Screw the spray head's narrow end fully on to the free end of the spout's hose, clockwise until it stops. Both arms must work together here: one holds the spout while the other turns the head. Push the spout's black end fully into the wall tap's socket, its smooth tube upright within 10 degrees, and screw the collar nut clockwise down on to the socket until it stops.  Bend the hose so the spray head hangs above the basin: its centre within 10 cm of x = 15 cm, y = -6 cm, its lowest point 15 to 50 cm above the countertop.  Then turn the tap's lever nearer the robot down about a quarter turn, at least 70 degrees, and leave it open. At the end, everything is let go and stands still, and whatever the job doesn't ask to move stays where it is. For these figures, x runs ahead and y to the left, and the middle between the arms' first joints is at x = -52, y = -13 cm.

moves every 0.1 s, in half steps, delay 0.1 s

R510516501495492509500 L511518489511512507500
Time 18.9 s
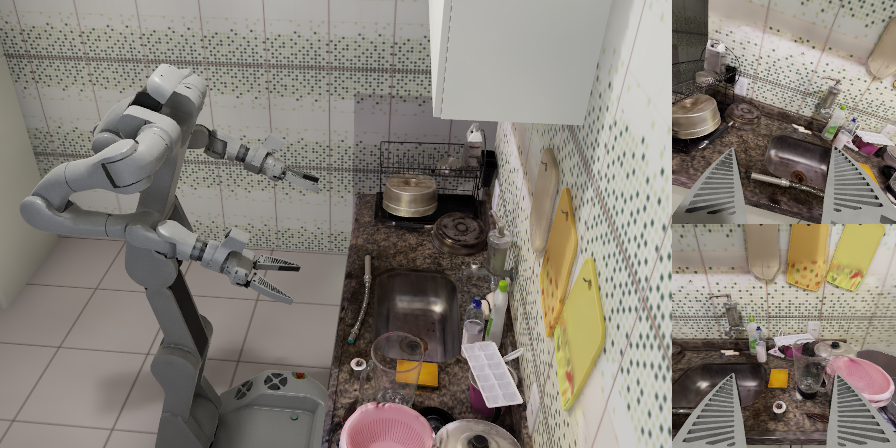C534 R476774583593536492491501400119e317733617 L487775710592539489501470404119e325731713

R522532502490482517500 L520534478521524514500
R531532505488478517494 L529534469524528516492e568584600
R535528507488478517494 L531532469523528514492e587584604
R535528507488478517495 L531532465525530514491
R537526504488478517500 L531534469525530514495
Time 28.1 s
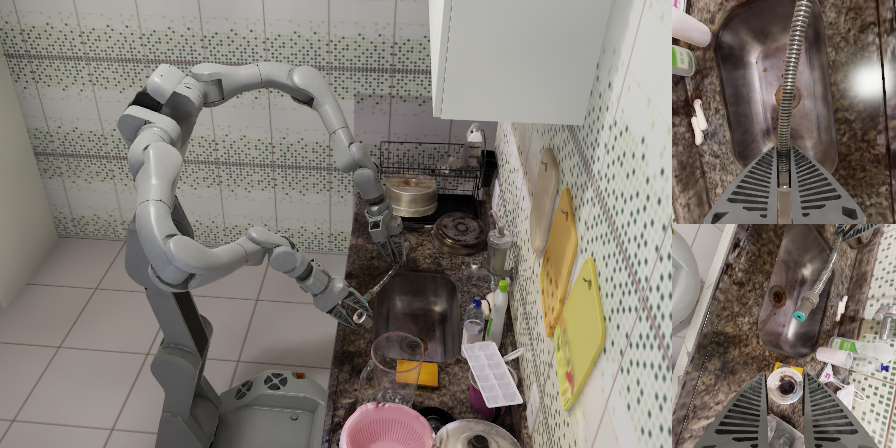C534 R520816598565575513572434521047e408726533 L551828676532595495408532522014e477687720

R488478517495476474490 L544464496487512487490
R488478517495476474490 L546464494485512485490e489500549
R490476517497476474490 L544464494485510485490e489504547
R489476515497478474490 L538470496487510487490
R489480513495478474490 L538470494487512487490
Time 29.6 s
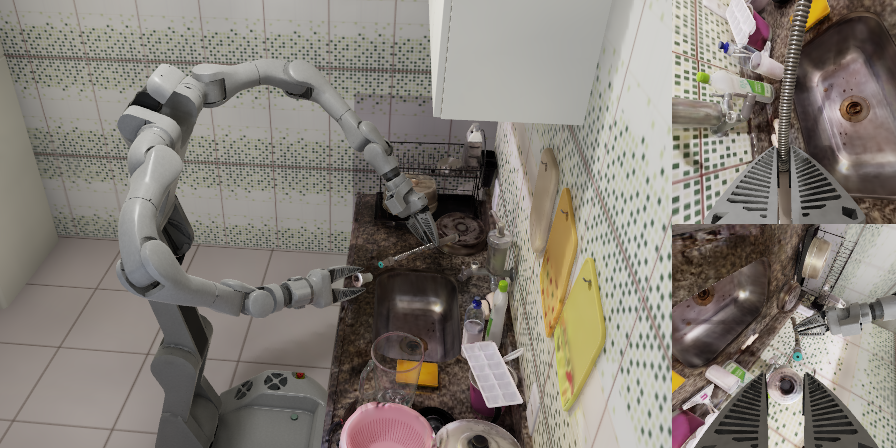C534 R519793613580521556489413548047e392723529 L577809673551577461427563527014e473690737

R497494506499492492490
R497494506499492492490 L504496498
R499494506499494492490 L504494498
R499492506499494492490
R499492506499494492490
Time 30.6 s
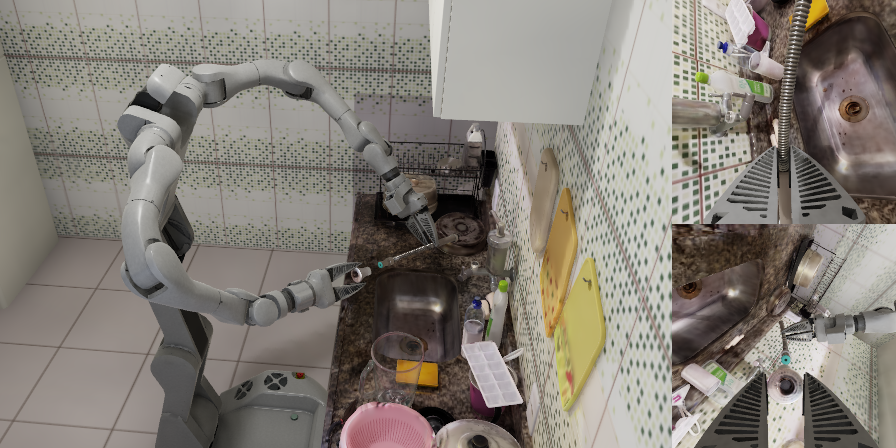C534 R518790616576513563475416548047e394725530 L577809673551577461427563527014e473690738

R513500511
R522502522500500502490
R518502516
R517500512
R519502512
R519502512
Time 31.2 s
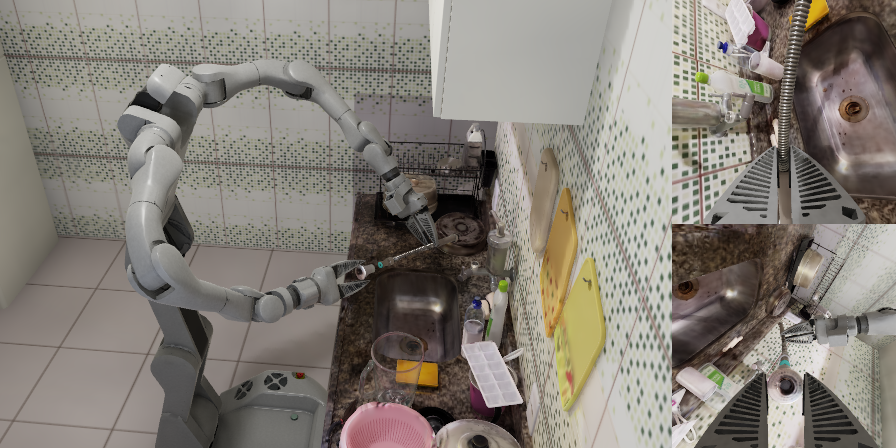C534 R522791620576514564475416548047e397727531 L577809673551577461427563527014e473690738

R515502507498500502490
R513500505
R513498505
R511500507
R513502505
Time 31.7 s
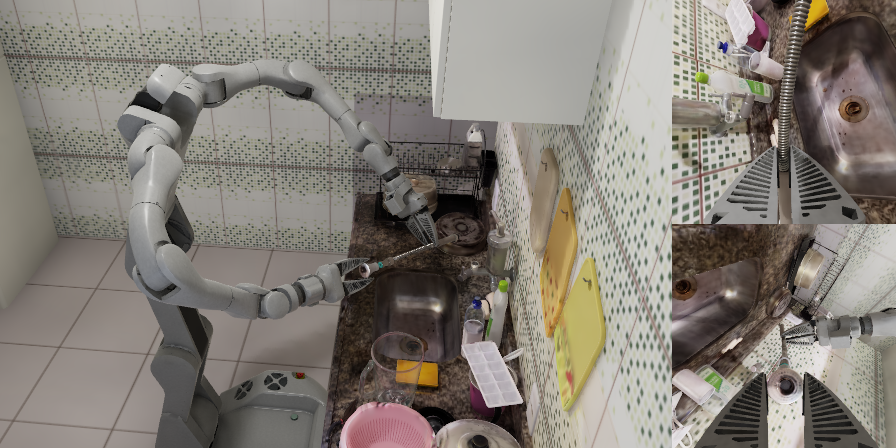C534 R524791623575515564475416549047e399729532 L577809673551577461427563527014e473690738

R513502505
R510500503
R506500499
R506500495
R506500495
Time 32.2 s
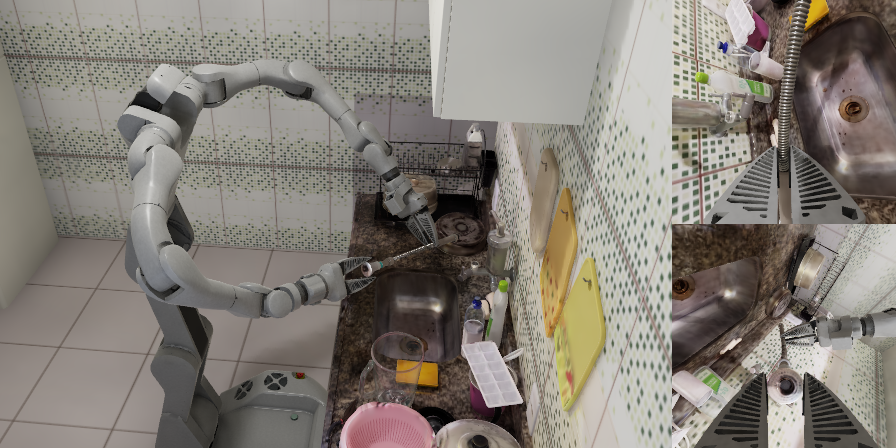C534 R526792624575515564475416549047e401730532 L577809673551577461427563527014e473690738

R504500498
hold
R504500500
R508500503
R509500505
R509502507
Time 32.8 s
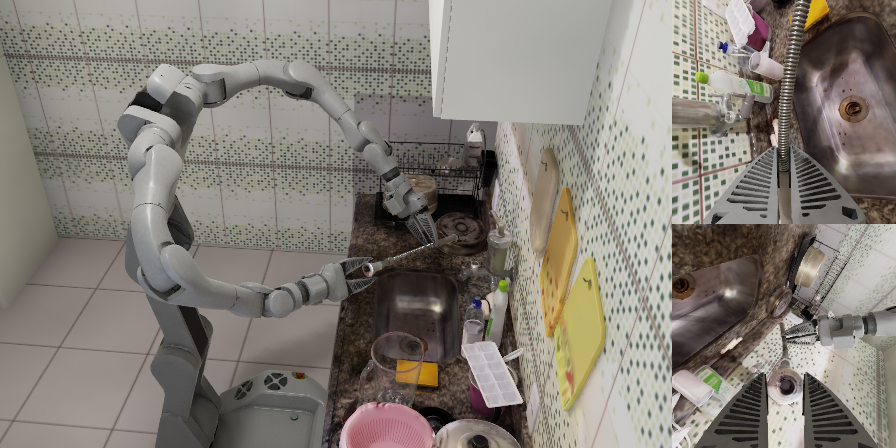C534 R527792624576515564476416549047e402730533 L577809673551577461427563527014e473690738

R509502507
R509502505
R509502505
R509502505
R509502505
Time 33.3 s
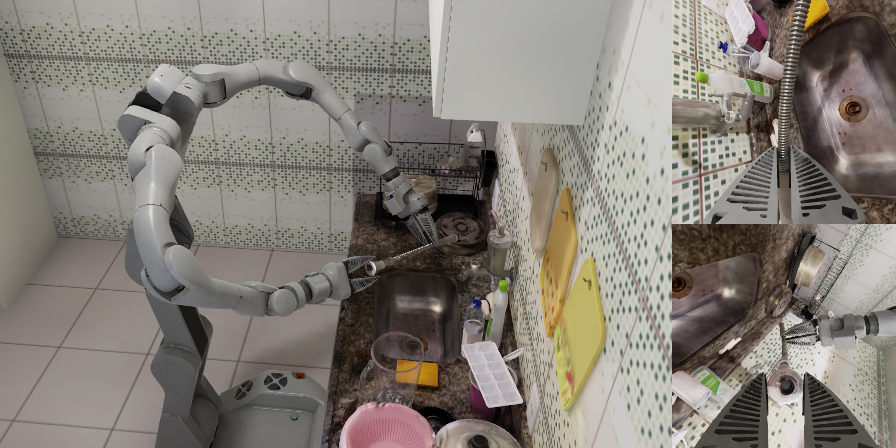C534 R529792626576515564476416549047e403731534 L577809673551577461427563527014e473690738

R500500500
R500500500 L498500496
L497500494
L498500496
L498500496
R500500500517504514490 L498500496
R500500500533506527490 L498500496
R496500502550508541490
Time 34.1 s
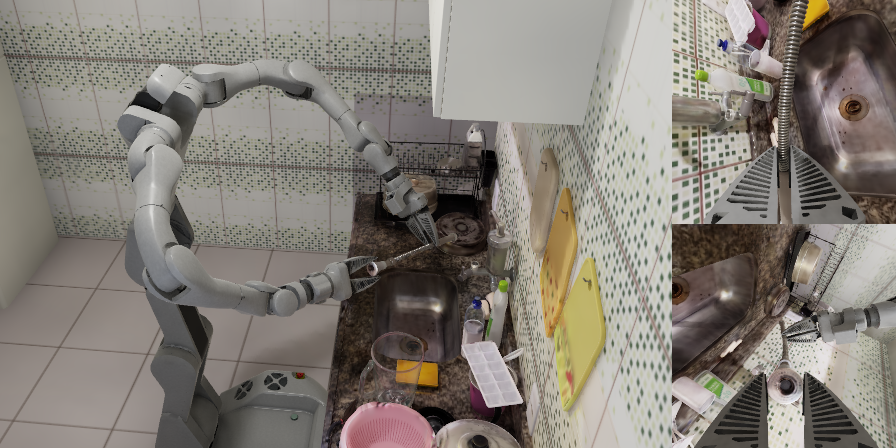C534 R530792625576515563483411542047e404731534 L577809674551577462427563527014e472690738

R494500503563512552490
R494500503572514559490
R494500503576514563490
R494500505572512559490
R495500507566512556490
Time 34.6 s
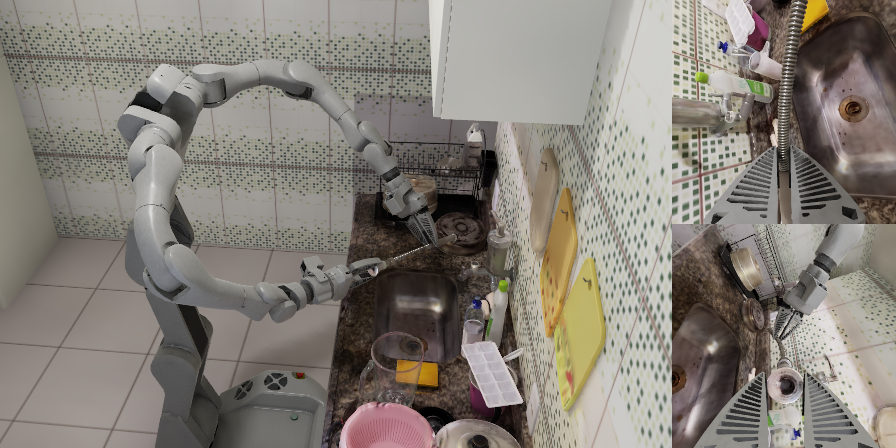C534 R530792625577515562533408481047e404731534 L577809673551577461427563527014e472690738

R495502507552508543490e491518507
R492502505539506530490e488518505
R484510506535506529490
R493508507535506529490
R495506507535506529490
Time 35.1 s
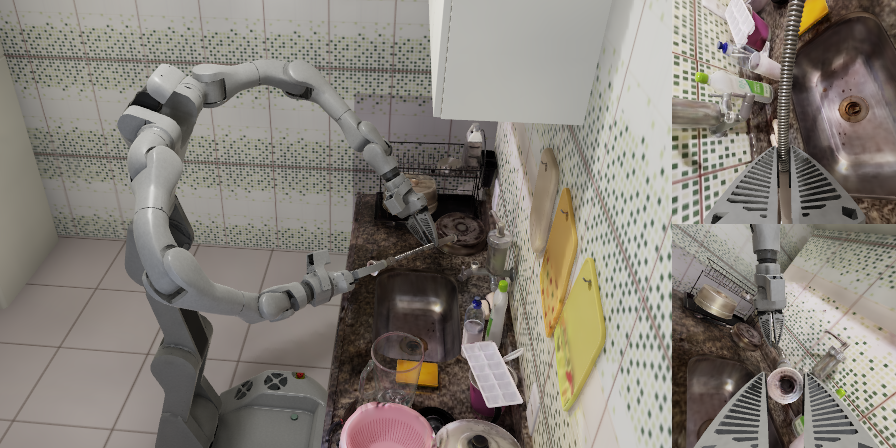C534 R530792625577515562557440444047e403734535 L577809673551577461427563527014e472690738

R500500500500500500490
R500500500500500500490
R502500500507502507490
hold
R498502500500496502490
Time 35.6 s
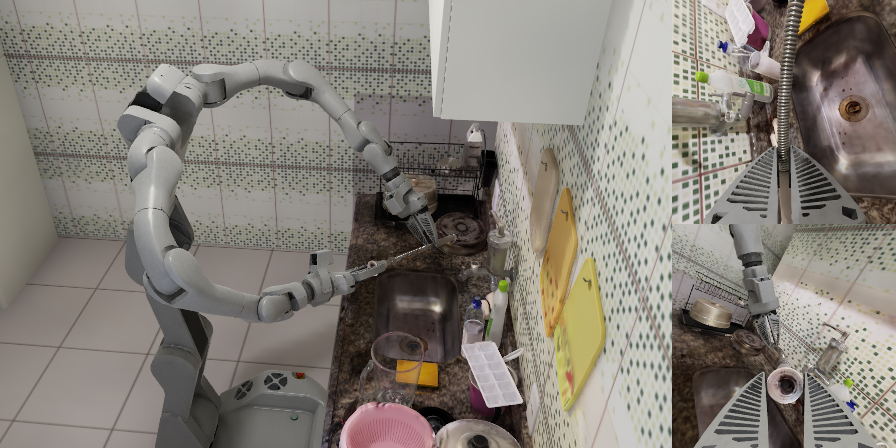C534 R531792625577515562560450438047e404734535 L577809673551577461427563527014e472690738

R498502500498492504490
R498500502503494506490
R498500500507498507490
R498500502509500507490
R496500502509502507490
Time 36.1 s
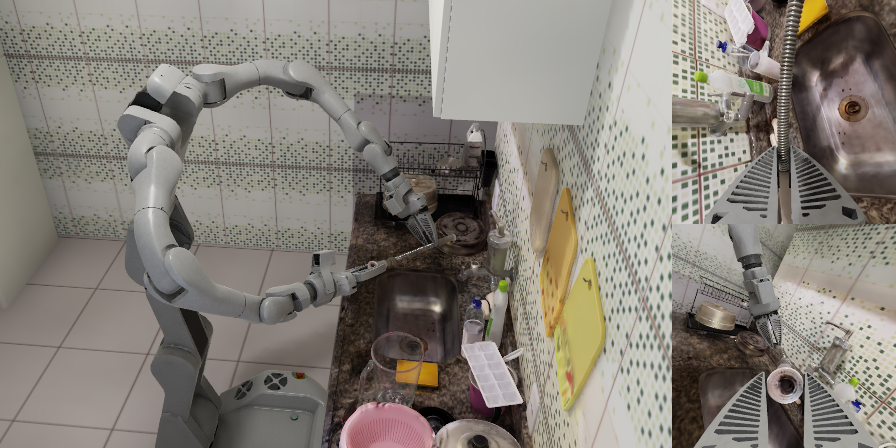C534 R531792625574517565564454438047e404734535 L577809673551577461427563527014e472690738

R496502502507500505490
R494504505
R494504503
R494504503
R494504505
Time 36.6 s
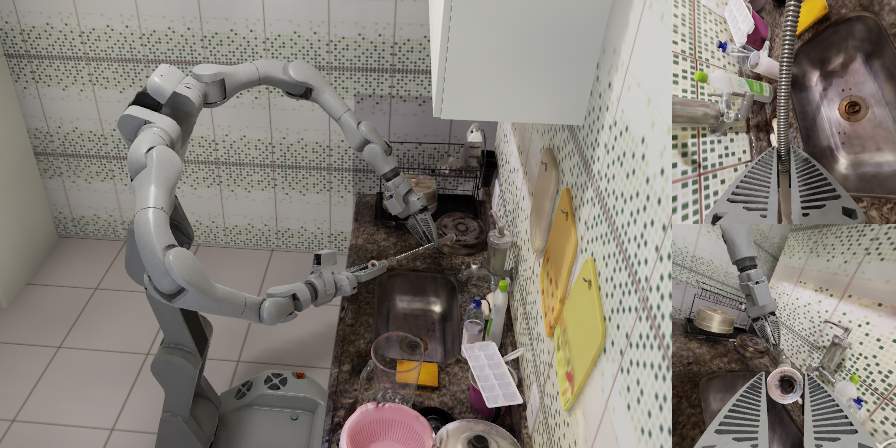C534 R531792625574517565565458436047e404734535 L577809673551577461427563527014e472690738

R494504505
R494504503
R494504503
R494504503
R496504502
R496502502
R498502502
hold
R498502502500504500490
R498502502498508500490
R500502500502506504490
R500502498505502506490
R502500496509502507490
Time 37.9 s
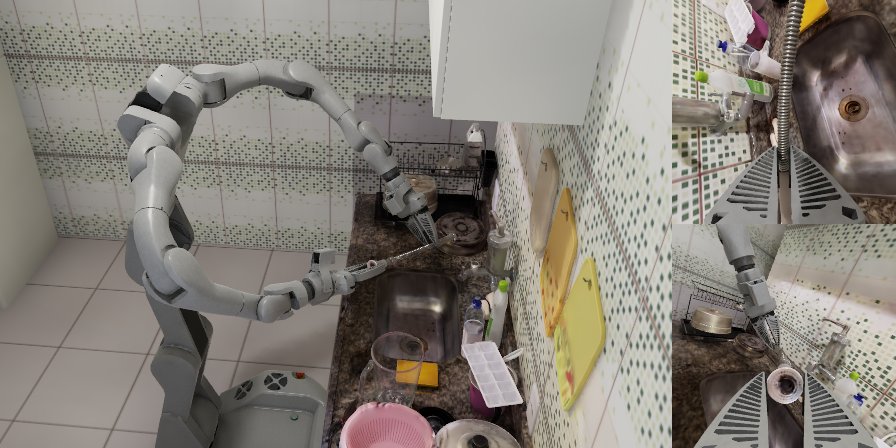C534 R530792625576517563564460434047e403734535 L577809674551577461427563527014e472690738

R502500496509504507490
R502500496504502504490
hold
hold
R504500498
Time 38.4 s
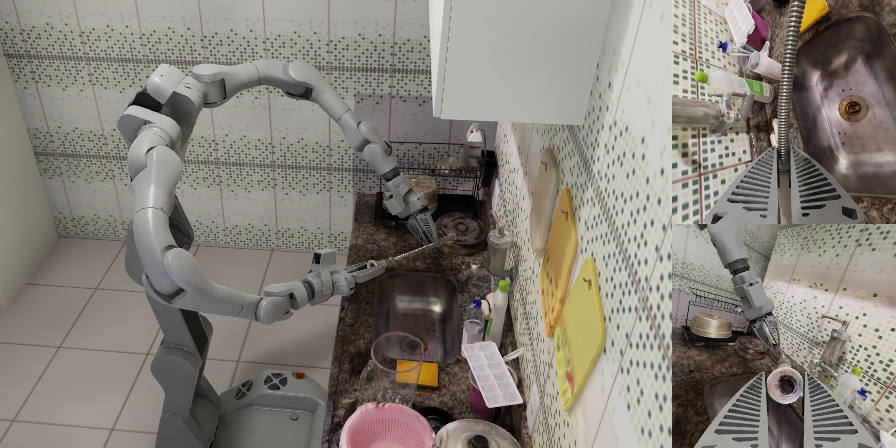C534 R530792625576517563564466432047e403734535 L577809673551577461427563527014e472690738

R504500498
R504500498
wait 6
R502500498513504513490
R502500498528508523490
R500500500500500500490
R500500500500500500490
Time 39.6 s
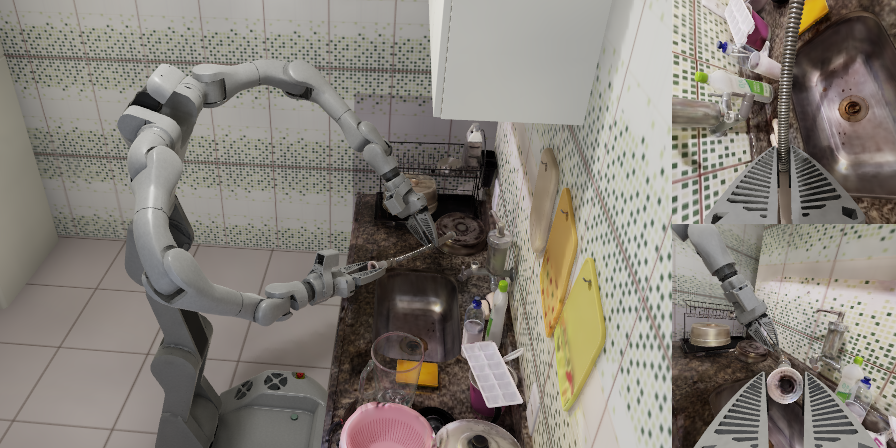C534 R530792625576517562565477427047e403734535 L577809673551577461427563527014e472690738

R504500498507502505490
R504498498
hold
hold
R502498500504502504490
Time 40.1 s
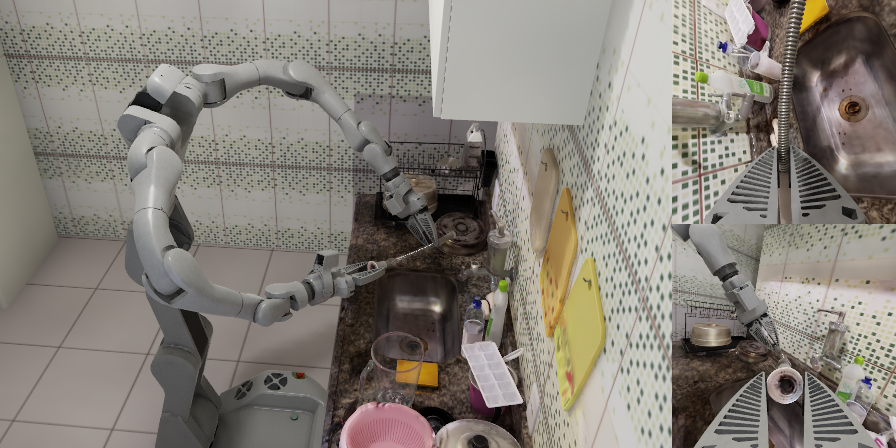C534 R530793625576517563565478427047e403734535 L577809673551577461427563527013e472690738

R502498500507504507490
R500498500509504507490
R500500500509502507490
R500500500507502505490
hold
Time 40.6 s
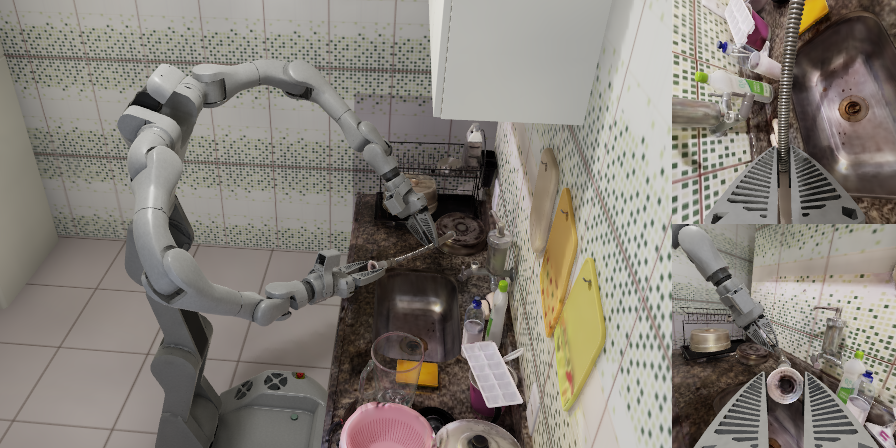C534 R531792625576518562564486425047e403734535 L577809673551577461427563527014e472690738

hold
hold
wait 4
R500500500500500500526
R500500500500500500526
R500500500500500500523
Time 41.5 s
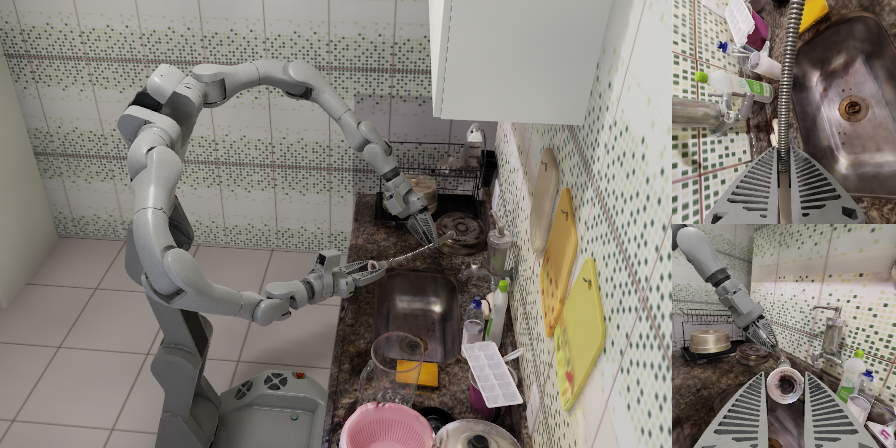C534 R531792625577518562564487424058e403734535 L577809673551577461427563527014e472690738

hold
hold
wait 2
R478494478
R458490458
R457492454
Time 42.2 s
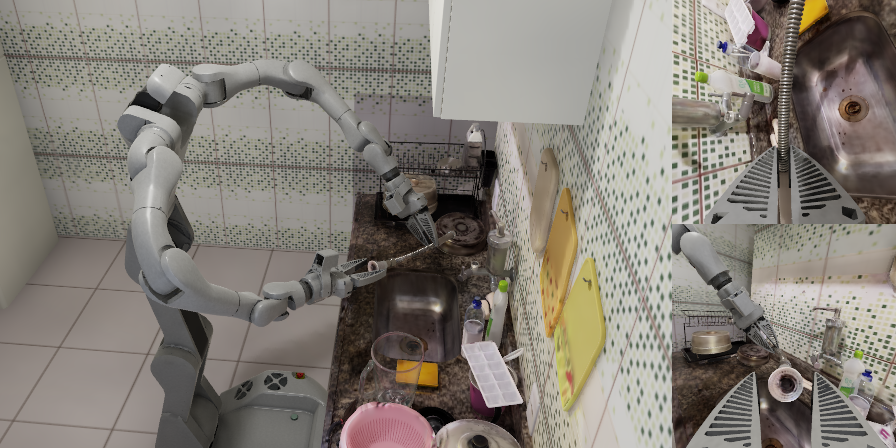C534 R528791623576517562564487424070e401732534 L577809673551577461427563527014e472690738

R469490447500500502500
R476484436502502502500
R486486443
R497488444502502502500 L509484487492492499490
R506484433504502502500 L515468472484484498490
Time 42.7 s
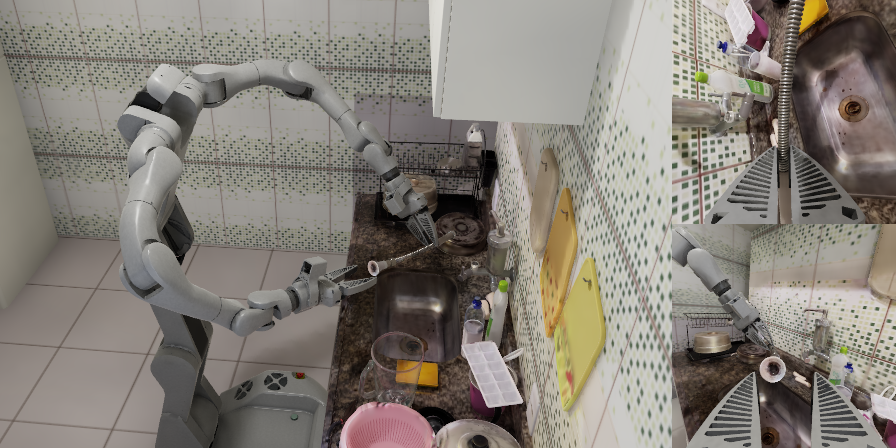C534 R521788610577517562564489424070e393726530 L577808672552576461427563526014e472690738

R513482426504504500500 L518466474483482496490
R528476433504506500500 L518466476482478496490
R538472436504506502500 L519458472480474498490
R532476455 L513474485486482499490
R546480479504504500500 L515472485486482497490
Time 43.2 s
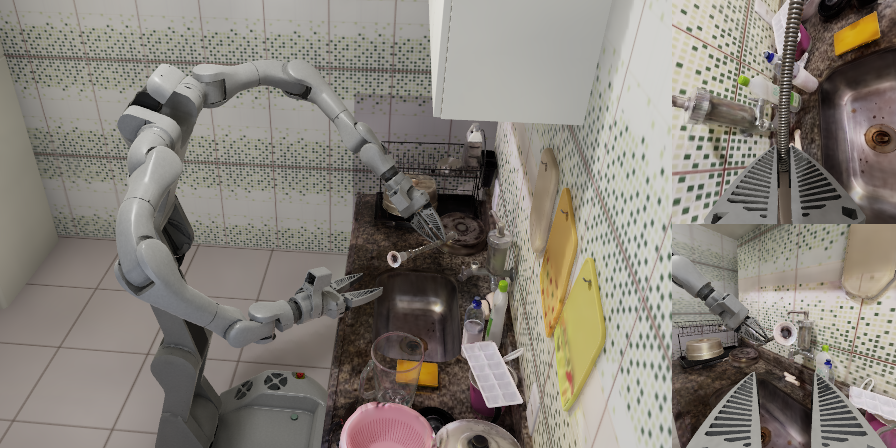C534 R526784595578516560562495421070e392723529 L582798663561567458427568502014e472690739

R566480496506504501500 L520460480480476498490
R549482503 L513472485486484497490
R546486516502502500500 L507484493490486499490e497514508
R559488526504502502500e530530515 L511476491486482499490
R570484535504504502500e538536518 L511474489484482500490
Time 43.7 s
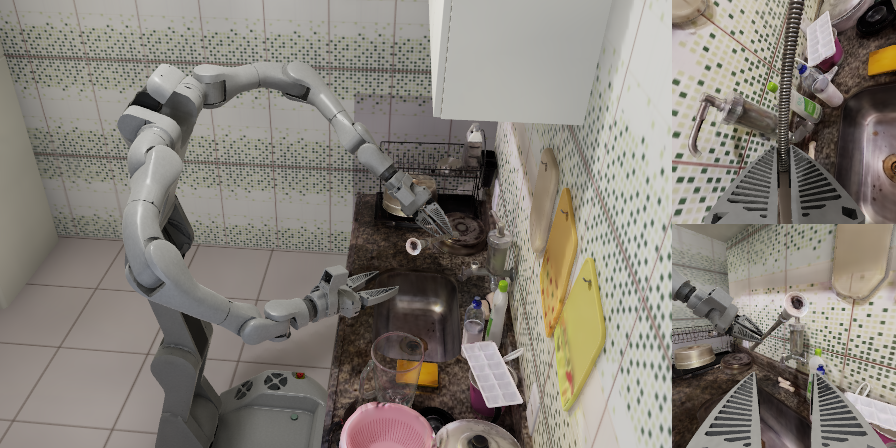C534 R538780596580514559559498420070e397726530 L586788658569559459430568481014e471691740

R528514523 L513470489482478498490
R507510507 L518456482478474496490
R506500495 L516458480476474498490
R506498495 L514458481476474498490
R504498498 L513460485476472496490
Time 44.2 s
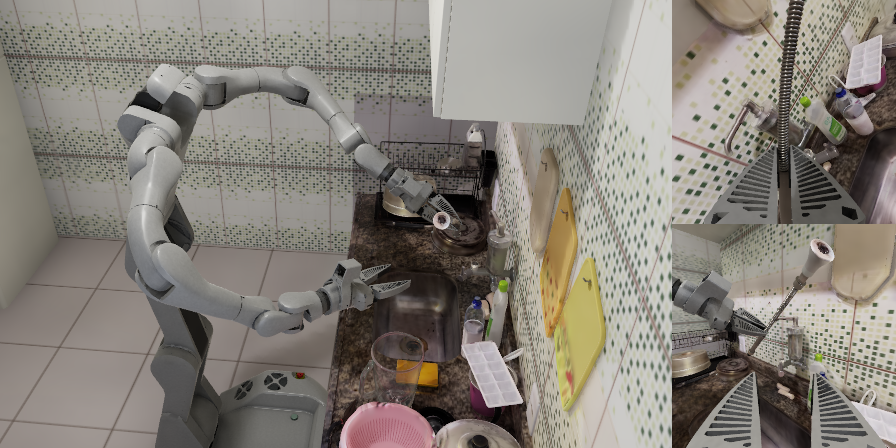C534 R544780600580514558559500419070e401730533 L591776653579549464439563452014e472694740

L511462485476474496490e503534490
L509464485478474498490e503536488
L505474489478474500490
L505478487476474498490
L511474491476474496490
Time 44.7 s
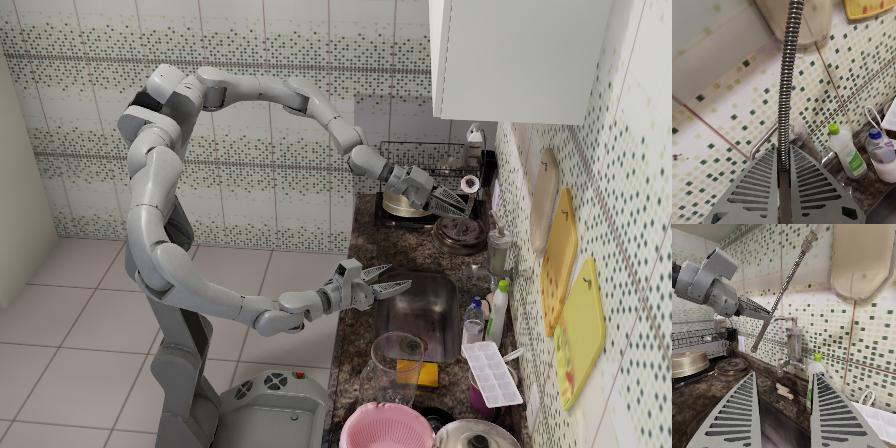C534 R544779599580514558558500419070e401730533 L596763651589538475457551426014e473700736

L513476491474474497490
L515480492474474497490
L517486492474474497490
L517490492474474497490
L517494492474474497490e501548448
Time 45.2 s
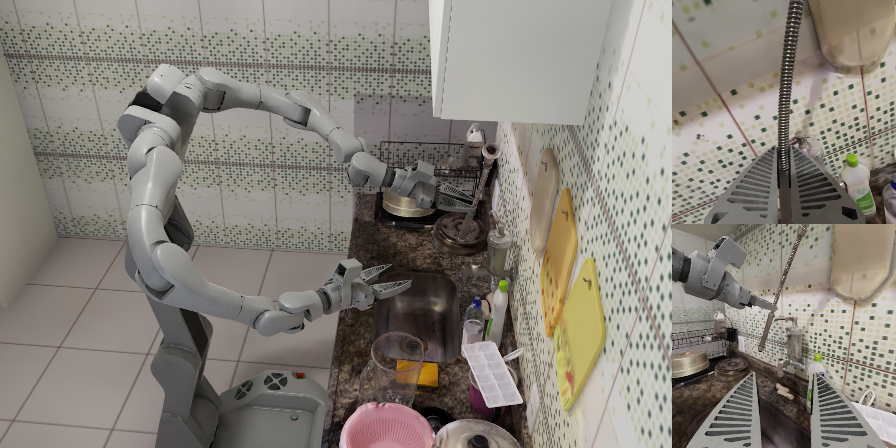C534 R544779600580514558558500419070e401730533 L600756651595531490480533408014e474708727

L518496494472474497490e497550444
L511510493474474499490
L509508493476476498490
L505500491488486497490
L505500491488488497490
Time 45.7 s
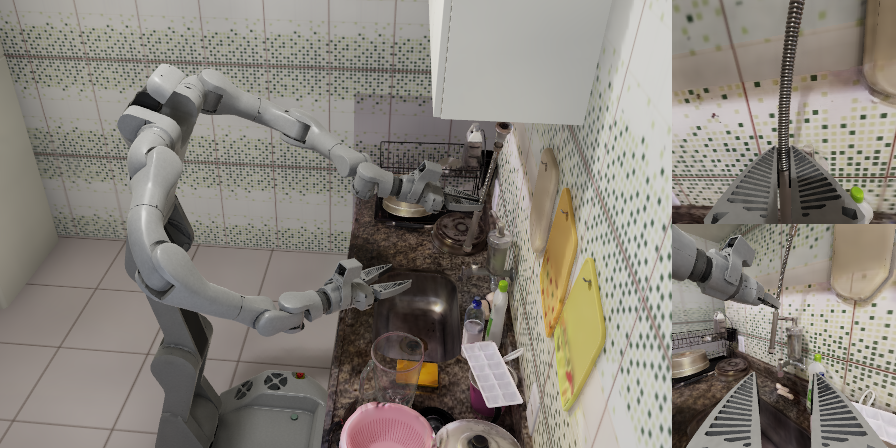C534 R544779599580514558558500419070e401730533 L605754651596528505502511401014e474716714

L510502495483482496490
L501516492490488499490
L494520482494496503490
L503504490
L507500491496496496490
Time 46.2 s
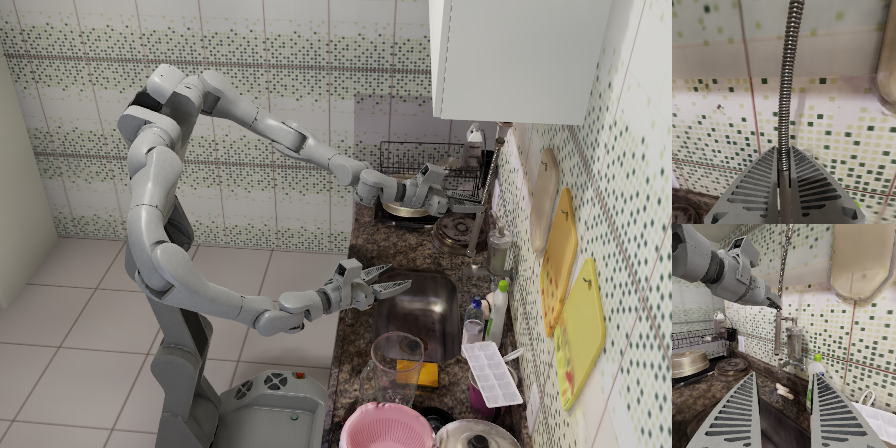C534 R544779599580514558558500419070e401730533 L606755650595528512512502401014e472722705

L507496491e492514477
L503492492e493514487
L495510490
L500506496
hold
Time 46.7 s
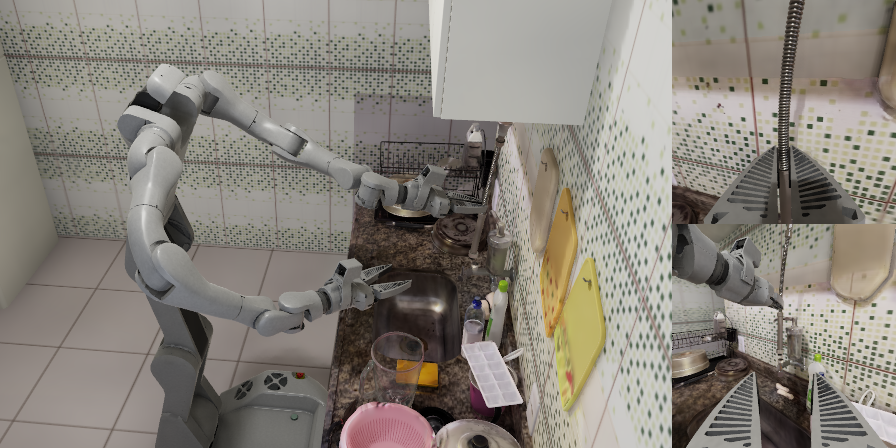C534 R544779599580514558558500419070e401730533 L607755649596526513514500401014e471723702

hold
hold
hold
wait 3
L500504500504500496490
L500510498505500491490
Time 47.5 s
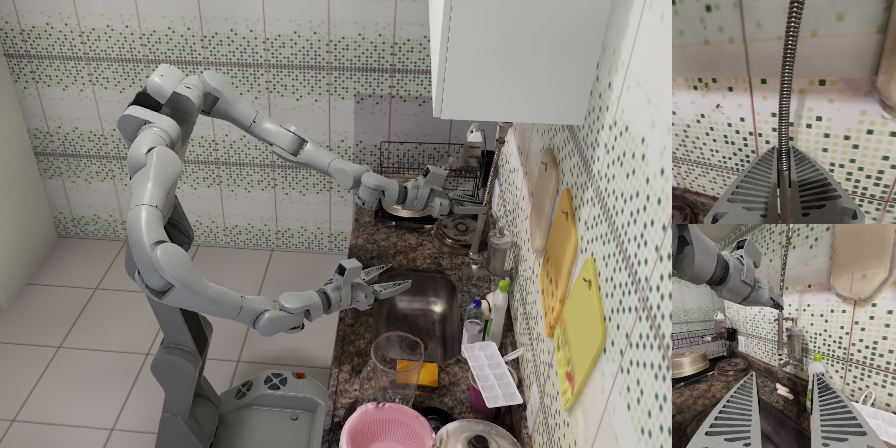C534 R544779599580514558558500419070e401730533 L607755649596526513513501401014e471723701

L500516498503500492490
L500514498501500494490
L500510500501500494490e487522487
L500510500e487524489
L494524497
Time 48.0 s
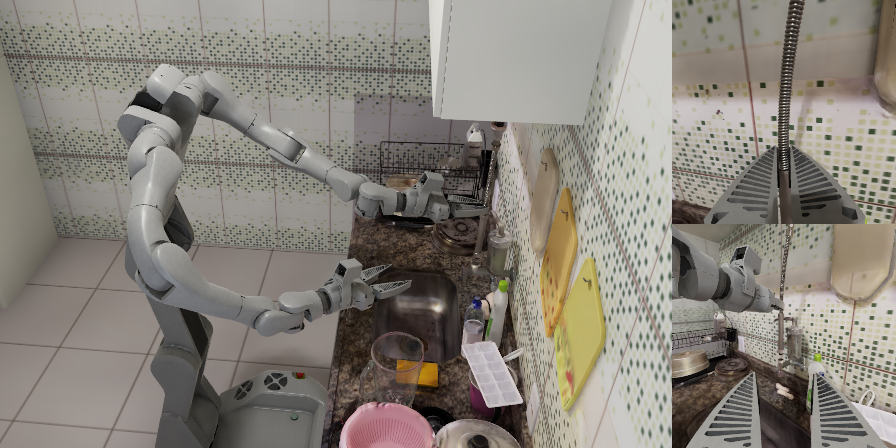C534 R544779599580514558558500419070e401730533 L608756649597518514513504401014e469726699

L496520496
L500510500
hold
Le493510495
Le493510495
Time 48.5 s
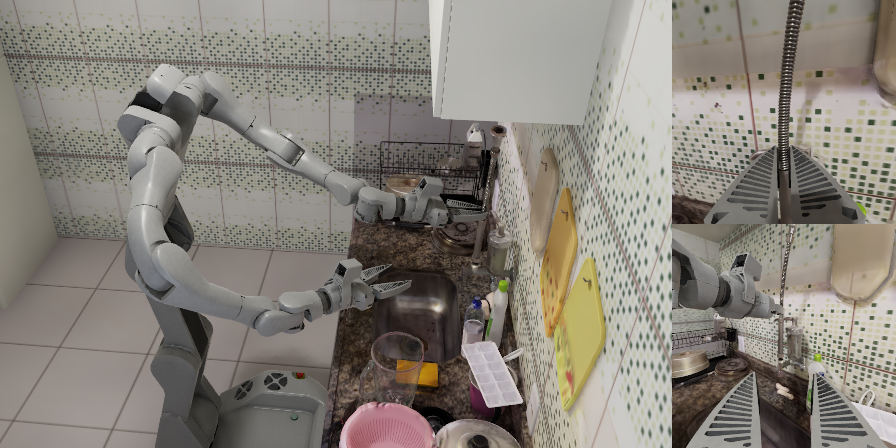C534 R544779599580514558558500419070e401730533 L608759649597519514513504401014e468728698

L496508496
hold
hold
hold
hold
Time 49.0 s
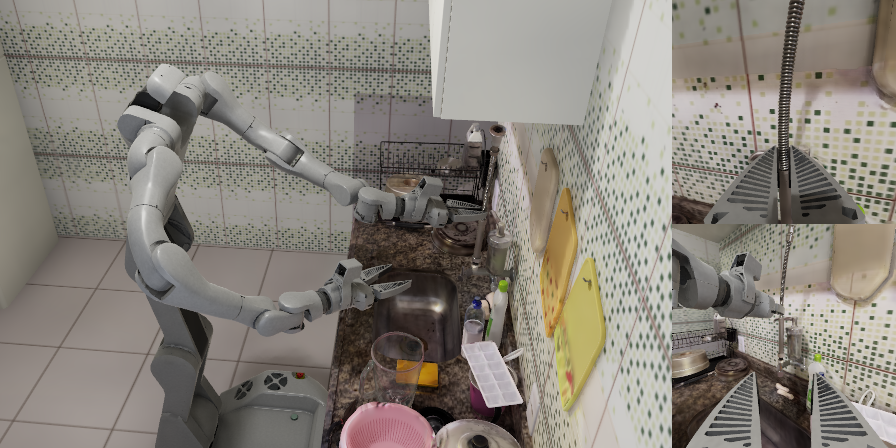C534 R544779599580514558558500419070e401730533 L607760648597519514513503401014e468729698

hold
L500502498
L500506496
L500508498
L500506500
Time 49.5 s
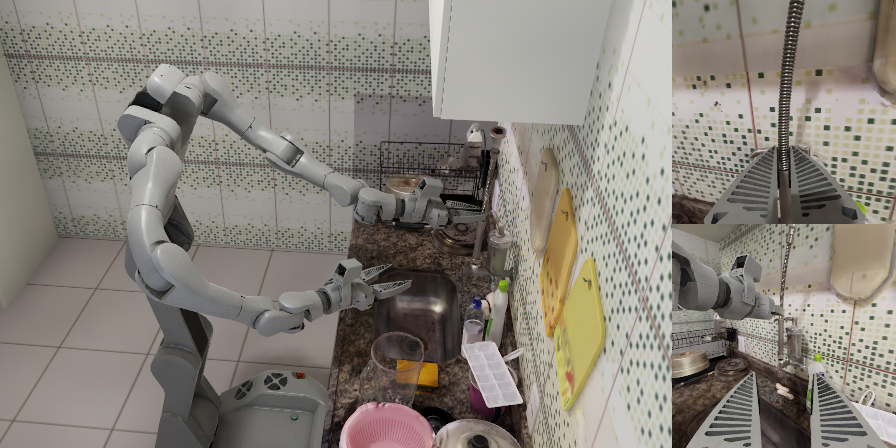C534 R544779599580514558558500419070e401730533 L607761648597520514513504401014e467729697

L500506500
L500506500e489514489
L500508498e489516487
L495522494
L495522494
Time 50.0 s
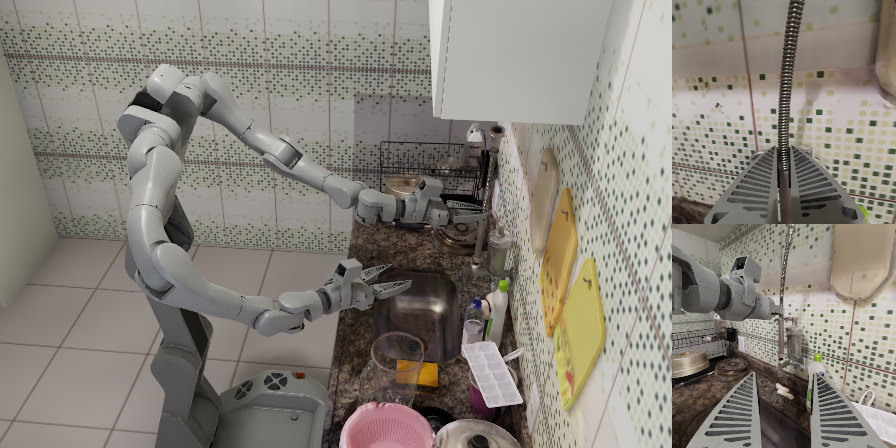C534 R544779599580514558558500419070e401730533 L608760649597518514514504401014e466731696

L500500500500500500490
hold
hold
hold
hold
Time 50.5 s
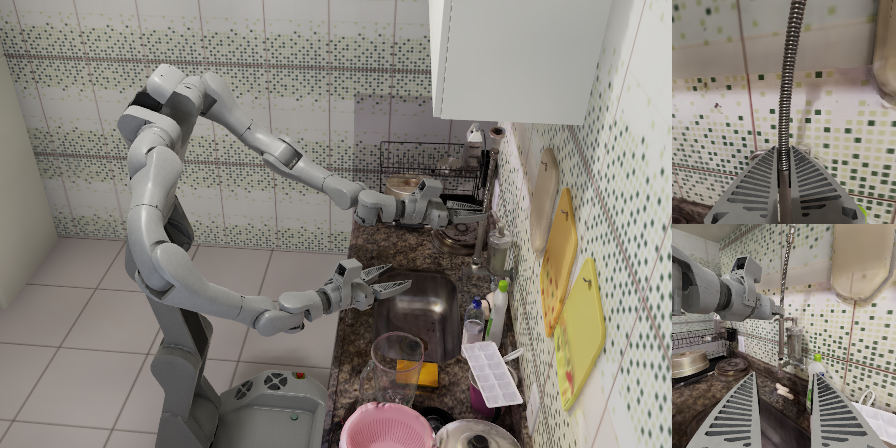C534 R544779599580514558558500419070e401730533 L608760648597517514514504401014e466731696

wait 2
L498502498
L498500496
L496500496
L495498494
L498498496
L498500498e494508497
Le494508497
L497500492
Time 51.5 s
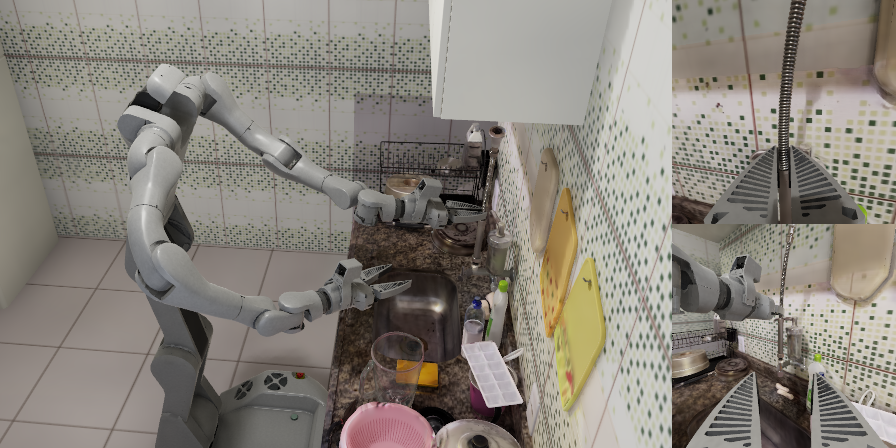C534 R544779599580514558558500419070e401730533 L607760648597518514514504401014e466732696

hold
hold
hold
hold
hold
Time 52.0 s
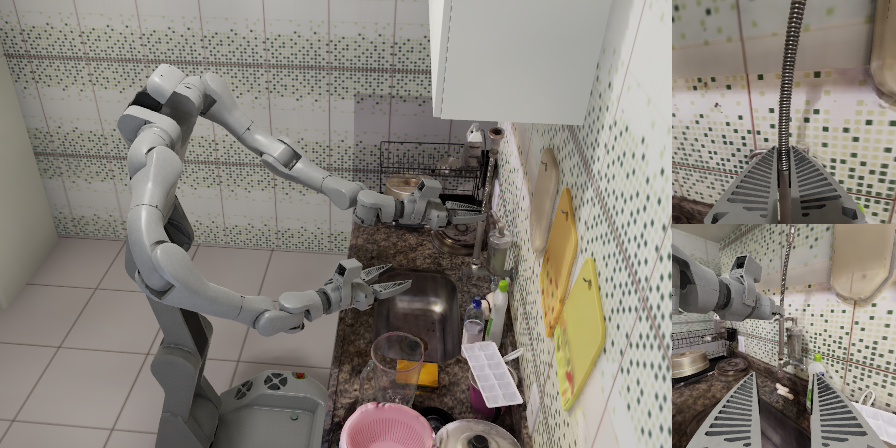C534 R544779599580514558558500419070e401730533 L607760647597518514514504401014e465732695

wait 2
L500504502
L500506502
L500510502
L500508502
L500508500
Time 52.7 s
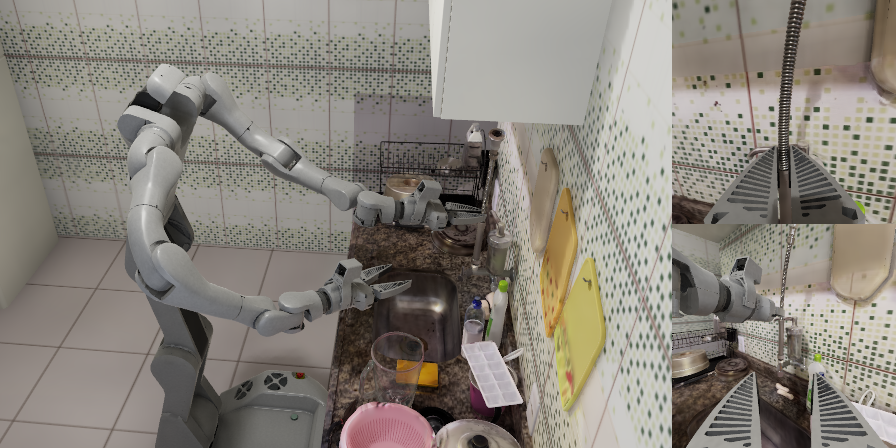C534 R544779599580514558558500419070e401730533 L607761648597518514514504401014e465732695

L500508500
L500508500
L500508500e491510491
L500508500e491510491
L498514496
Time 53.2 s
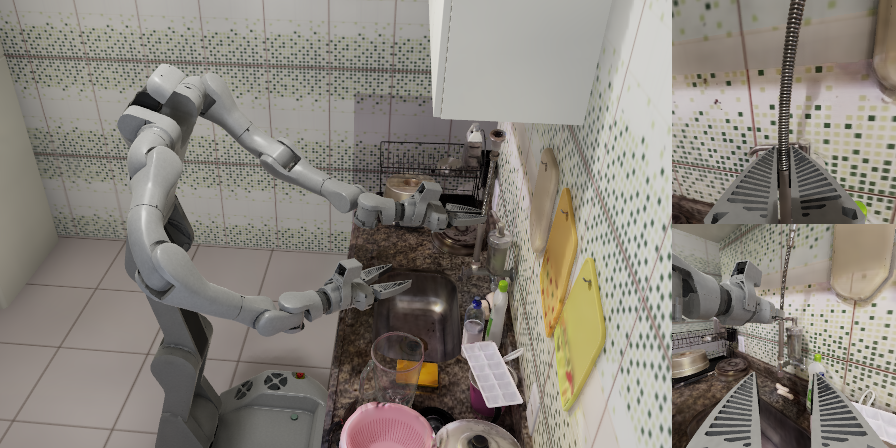C534 R544779599580514558558500419070e401730533 L607763648597517514514504401014e465733694

L498514498
L500510500
L500510500
L500510500
L500500500
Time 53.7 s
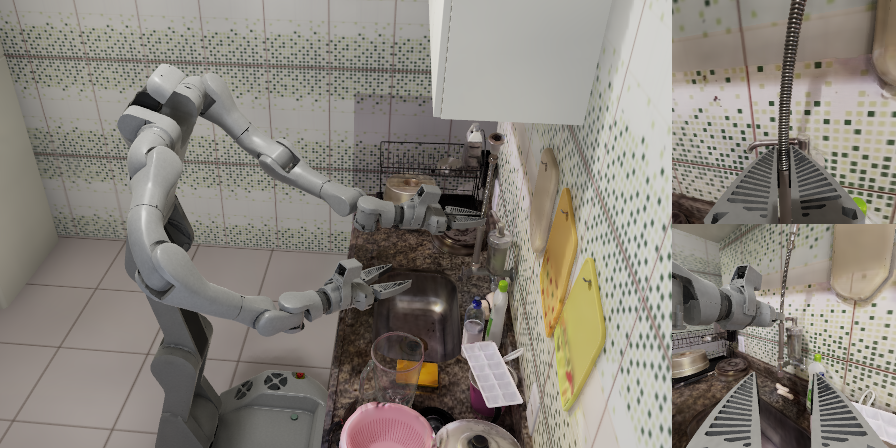C534 R544779599580514558558500419070e401730533 L607765648598517514514504401014e464733693

hold
hold
hold
hold
hold
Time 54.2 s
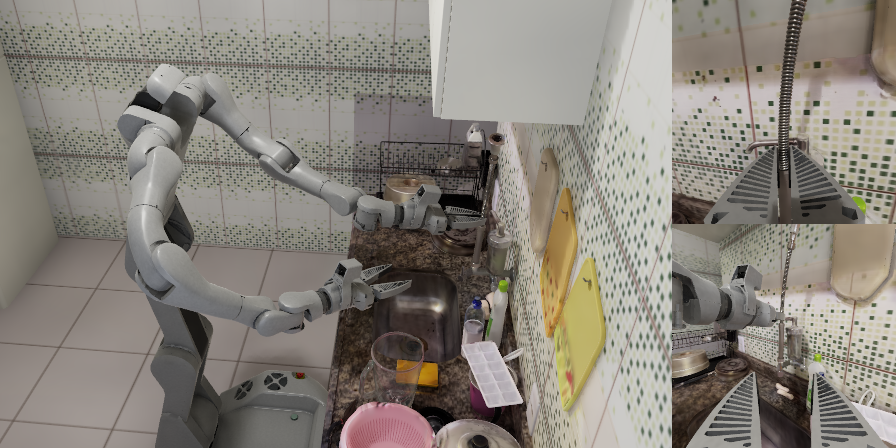C534 R544779599580514558558500419070e401730533 L607765648597517514513504401014e464734694

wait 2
L500502500500504498490
L500502500500508498490
L500502500500512500490
L500502500502518500490
L500502500502522500490
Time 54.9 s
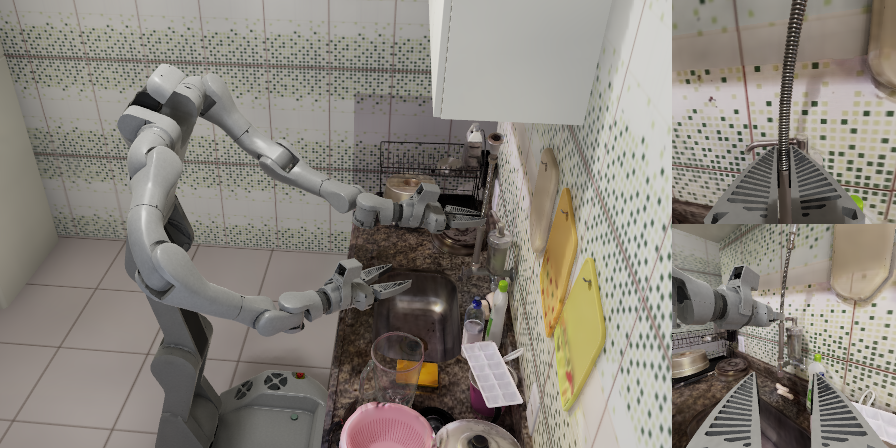C534 R544779599580514558558500419070e401730533 L607765648598517508507504400014e463737699

L498502502500522500490
L498502502500522500490e482528558
L498502502502524500490
L496502500502524500490
L498502504502524500490
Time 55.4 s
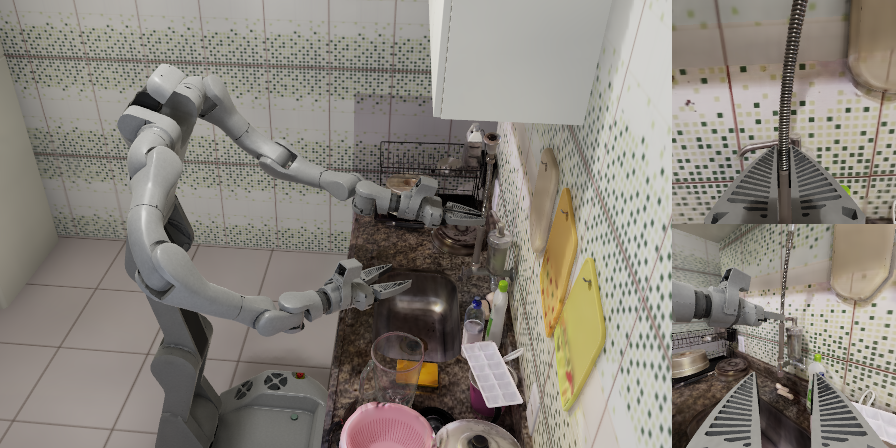C534 R544779599580514558558500419070e401730533 L607765647598517488487504401014e460743714

L498502504500524500490
L498502504500522500490
L498502504502522500490
L498502504502522500490
L499502506500522500490
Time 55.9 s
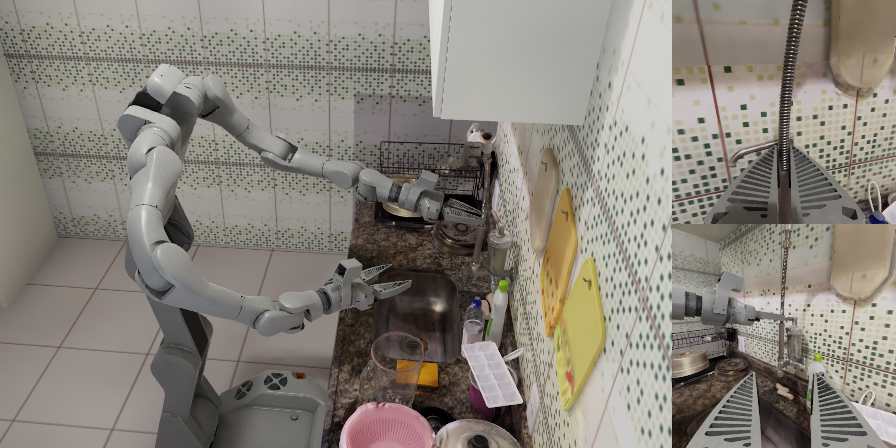C534 R544779599580514558558500419070e401730533 L607765647593517468467504406014e459742726

L501502506500524500490
L500502504502524500490
L500500504502522500490
L501500506500522500490
L501502506500522500490
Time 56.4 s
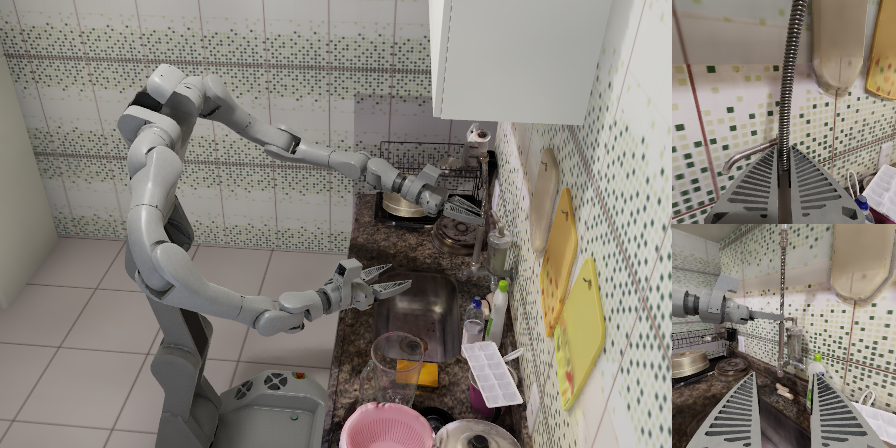C534 R544779599580514558558500419070e401730533 L606765647585517449448504415014e460737733

L500500504502522498490
L500500504502522498490
L503500506502520500490
L503500506502518500490
L502500504500514500490
